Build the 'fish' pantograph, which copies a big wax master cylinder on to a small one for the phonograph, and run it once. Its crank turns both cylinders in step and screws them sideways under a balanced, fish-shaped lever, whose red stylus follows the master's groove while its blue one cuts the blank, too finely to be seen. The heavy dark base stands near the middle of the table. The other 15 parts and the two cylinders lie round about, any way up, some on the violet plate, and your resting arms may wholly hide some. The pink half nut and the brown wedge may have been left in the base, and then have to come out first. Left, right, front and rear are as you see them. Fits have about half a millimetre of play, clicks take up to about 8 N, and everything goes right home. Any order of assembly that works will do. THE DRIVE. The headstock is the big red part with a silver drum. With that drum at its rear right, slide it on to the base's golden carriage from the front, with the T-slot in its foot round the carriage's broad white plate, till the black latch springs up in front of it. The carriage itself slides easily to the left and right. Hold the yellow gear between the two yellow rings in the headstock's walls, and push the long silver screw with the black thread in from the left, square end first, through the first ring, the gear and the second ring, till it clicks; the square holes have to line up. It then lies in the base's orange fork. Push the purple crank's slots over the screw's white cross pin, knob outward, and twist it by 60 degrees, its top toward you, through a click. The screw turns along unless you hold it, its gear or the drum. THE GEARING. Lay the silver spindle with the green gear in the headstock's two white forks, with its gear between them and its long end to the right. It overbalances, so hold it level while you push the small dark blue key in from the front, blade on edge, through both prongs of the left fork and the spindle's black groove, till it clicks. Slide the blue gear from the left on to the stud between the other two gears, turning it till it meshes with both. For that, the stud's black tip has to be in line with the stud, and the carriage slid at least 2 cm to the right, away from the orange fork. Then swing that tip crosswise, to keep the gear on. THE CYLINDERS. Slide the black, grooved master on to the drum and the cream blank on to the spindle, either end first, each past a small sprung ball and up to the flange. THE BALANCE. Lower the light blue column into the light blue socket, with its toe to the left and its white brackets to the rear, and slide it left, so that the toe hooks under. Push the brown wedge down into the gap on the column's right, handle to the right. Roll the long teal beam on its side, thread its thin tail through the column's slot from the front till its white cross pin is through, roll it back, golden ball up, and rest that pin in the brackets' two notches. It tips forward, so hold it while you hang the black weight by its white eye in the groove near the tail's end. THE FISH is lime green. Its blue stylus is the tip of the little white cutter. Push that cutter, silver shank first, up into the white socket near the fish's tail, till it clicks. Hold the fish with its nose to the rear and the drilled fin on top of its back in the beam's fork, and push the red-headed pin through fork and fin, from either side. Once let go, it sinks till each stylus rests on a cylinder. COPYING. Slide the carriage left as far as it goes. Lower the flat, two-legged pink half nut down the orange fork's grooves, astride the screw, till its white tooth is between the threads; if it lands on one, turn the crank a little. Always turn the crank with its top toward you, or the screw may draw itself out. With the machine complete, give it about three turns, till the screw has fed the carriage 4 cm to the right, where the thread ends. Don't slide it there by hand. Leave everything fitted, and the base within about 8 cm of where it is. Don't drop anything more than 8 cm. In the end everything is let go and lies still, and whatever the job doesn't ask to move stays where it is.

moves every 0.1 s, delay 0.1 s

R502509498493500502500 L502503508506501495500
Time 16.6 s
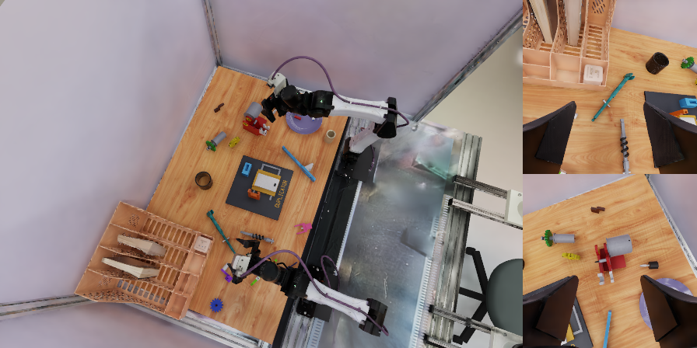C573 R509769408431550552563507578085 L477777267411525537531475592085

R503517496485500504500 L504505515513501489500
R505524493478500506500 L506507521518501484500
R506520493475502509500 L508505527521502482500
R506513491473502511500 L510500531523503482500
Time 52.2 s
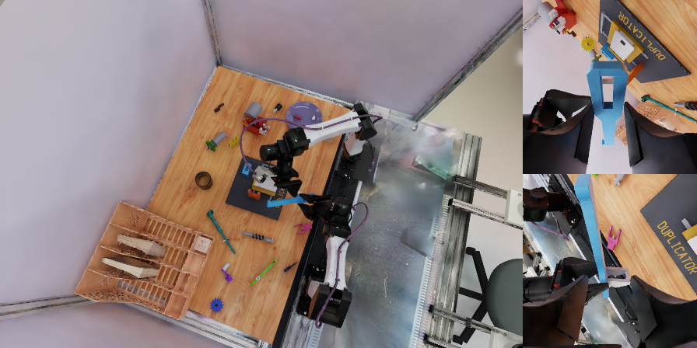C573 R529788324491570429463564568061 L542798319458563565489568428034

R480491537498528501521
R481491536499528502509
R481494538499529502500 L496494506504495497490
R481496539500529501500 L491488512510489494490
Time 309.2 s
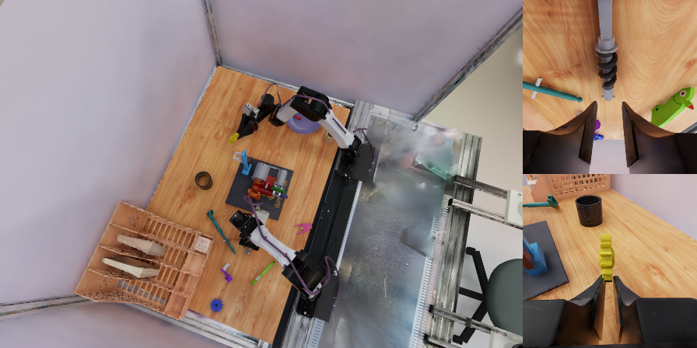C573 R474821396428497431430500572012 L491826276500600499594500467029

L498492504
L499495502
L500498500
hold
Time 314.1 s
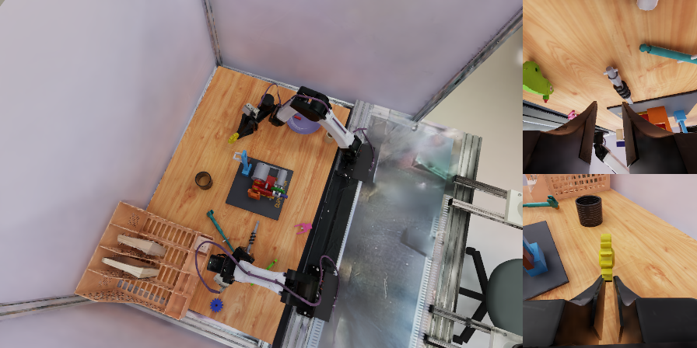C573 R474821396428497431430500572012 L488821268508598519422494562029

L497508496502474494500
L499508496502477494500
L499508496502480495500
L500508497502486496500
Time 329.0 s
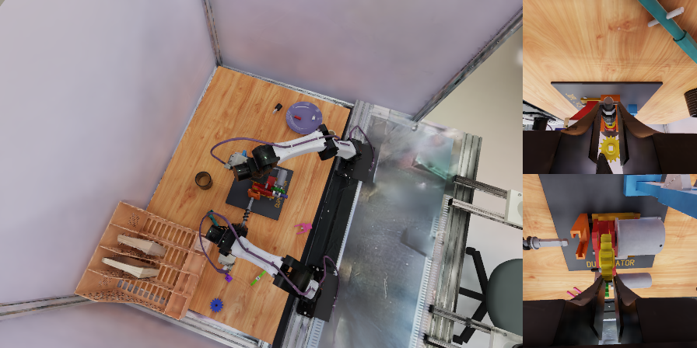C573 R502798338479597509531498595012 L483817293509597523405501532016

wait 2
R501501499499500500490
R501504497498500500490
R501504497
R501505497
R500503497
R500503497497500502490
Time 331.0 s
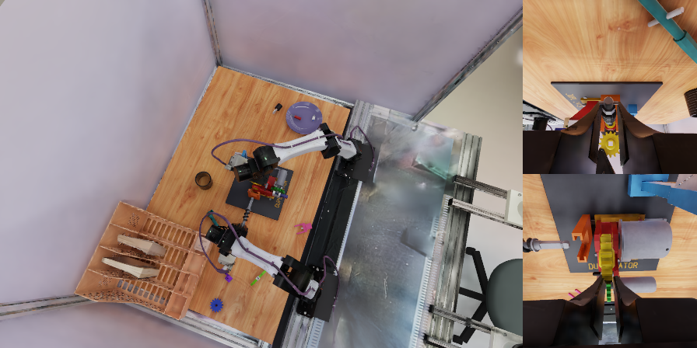C573 R502800337478597506531501595012 L483817293509597523405501532016

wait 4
R500502500
R500503500
R500504500
R499504500
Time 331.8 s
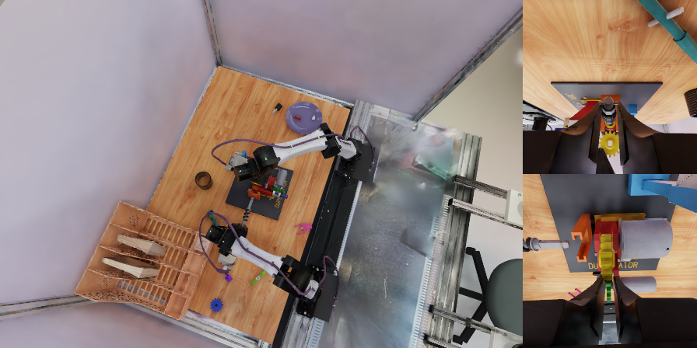C573 R502801337479598506531501595012 L483817293509597523405501532016

R499505500
R498505500
R498506500
R497506499
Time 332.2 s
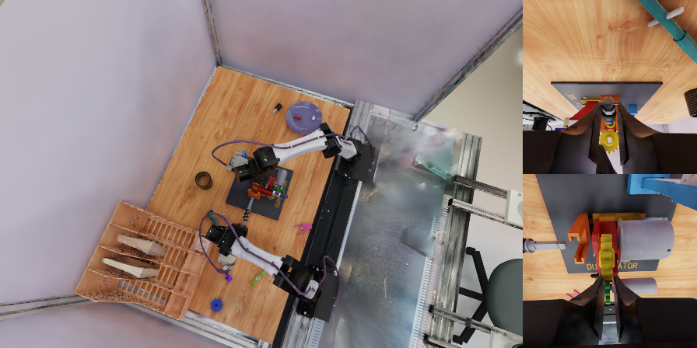C573 R503803337480598507531500595012 L483817293509597523405501532016

R497507499
R497507499
R497507499
R496506499
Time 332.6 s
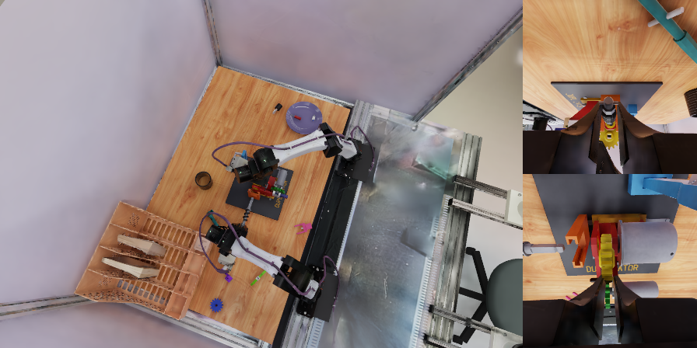C573 R503805337480598507531500595012 L483817293509597523405501532016

R496504499
R497502499
R498501500
hold
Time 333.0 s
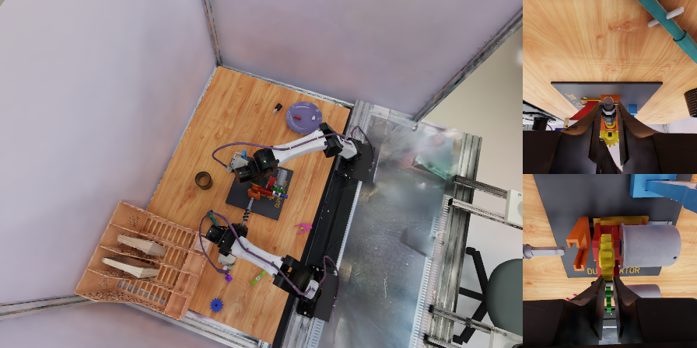C573 R502806337479598506531501595012 L483817293509597523405501532016

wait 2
R499504500
R499507500501500499490
R499510500
R499511500
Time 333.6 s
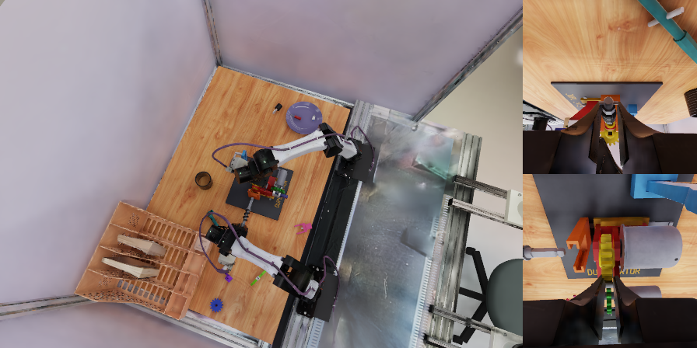C573 R502807337479598506531501595012 L483817293509597523405501532016

R499511500
R499511501
R498510501
R499510501
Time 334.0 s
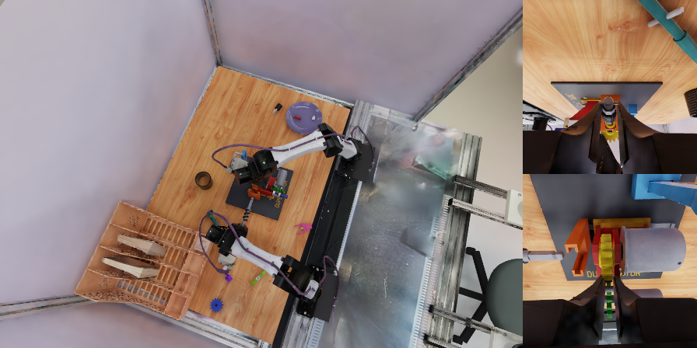C573 R502809337479598506531501595012 L483817293509597523405501532016

R499510501
R499511500
R499509500
R500506501
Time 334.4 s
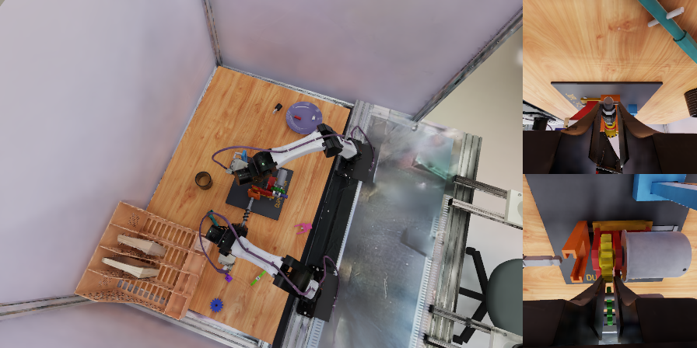C573 R502812337480598506531500595012 L483817293509597523405501532016

R500503501
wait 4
L502500507
L504501513
L505501519
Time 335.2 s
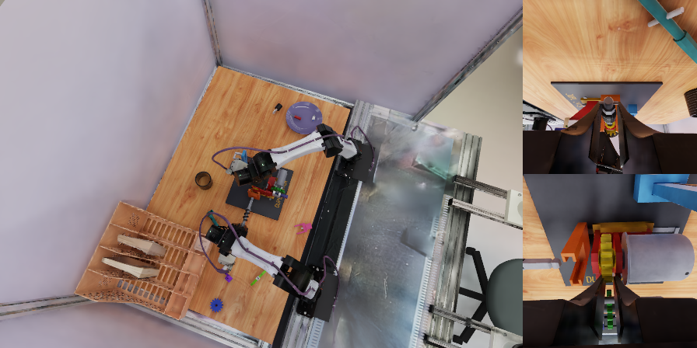C573 R502813337479598506531500595012 L483817293509597523405501532016

L506502522
L504502519
L500502516
L498502514
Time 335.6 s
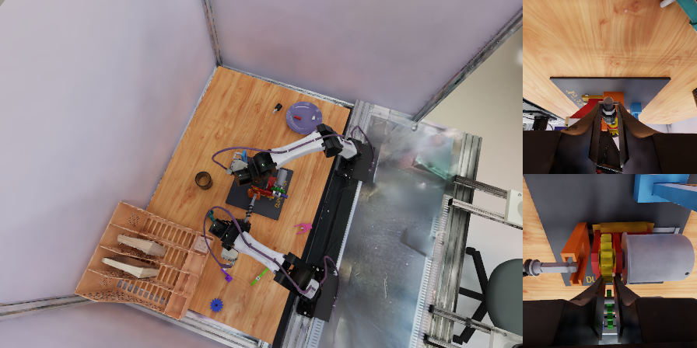C573 R502813337479598506531500595012 L486817298510597523406502533016

L498502515
L498501516
L497500514
L496500514
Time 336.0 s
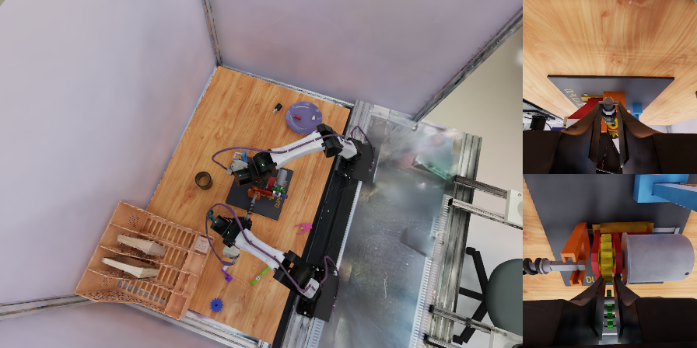C573 R502813337479598506531500595012 L487818300510597522405503532016

L496500513
L495500512
L495499510
L494498509
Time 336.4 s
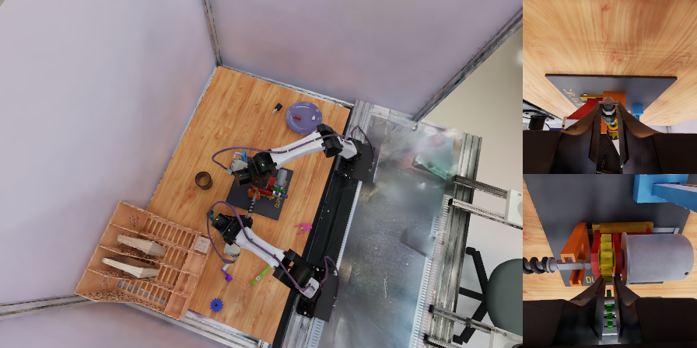C573 R501813337479598507531500595012 L487818302511597522405503532016

L494498508
L494498508
L494498508
L494498507
L495498504
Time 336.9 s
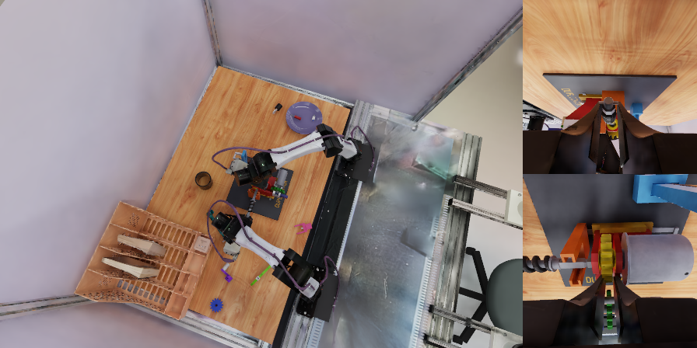C573 R501813337479598507531500595012 L487818303510597522405503532016

L497497503
L499497503
L500498503
L500498502
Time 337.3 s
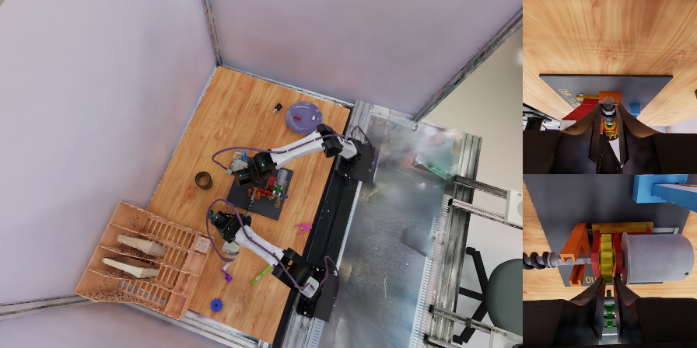C573 R501813337479598507531500595012 L486818303509597522405501531016

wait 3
L501500501
L501500502
L501499503
L502499504501500501490
L502499505
L502499506
L503499507
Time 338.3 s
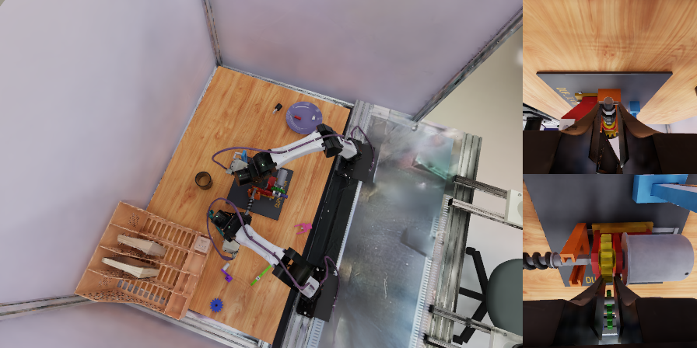C573 R501813337479598507531500595012 L486818305508597523405500532016

L503499507
L503500508
L503500508
L503500507
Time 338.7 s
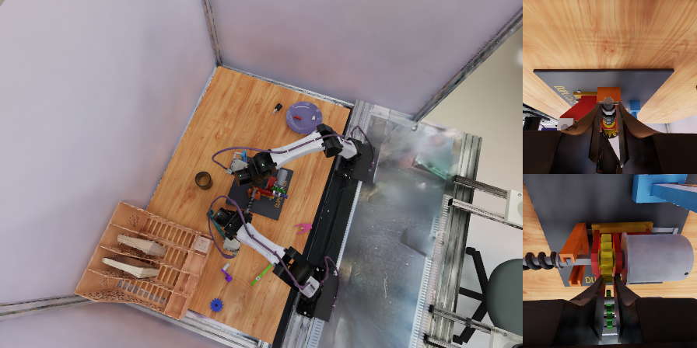C573 R502813337479598507531500595012 L487818306507597523405500531016

L502499507
L502500506
L502500506
L502500506
L502500506
L501500505
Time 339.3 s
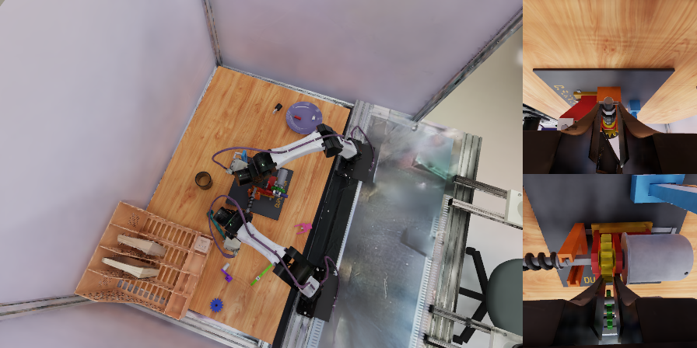C573 R502813338480598508531499595012 L487818307507597523405500531016

R500500497 L501500505
R499500496 L501500504
R499500496 L501500503
R499499496 L500500502
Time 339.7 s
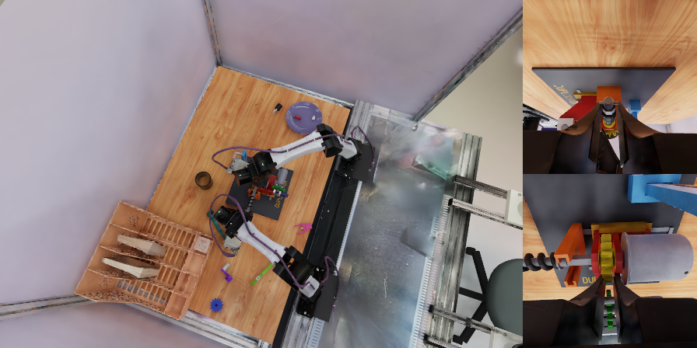C573 R502813339480598509531498595012 L487818307507597523405500531016

R499499496
R499500496
R499499496
R499500496
R499499496
R499500496
R499500496
R499500496 L501501505502500503490
R499500497 L501501508504500506490
R499500497 L502500511504500507490
R499500496 L504498514505500507490
R498500495 L505493515504500504490
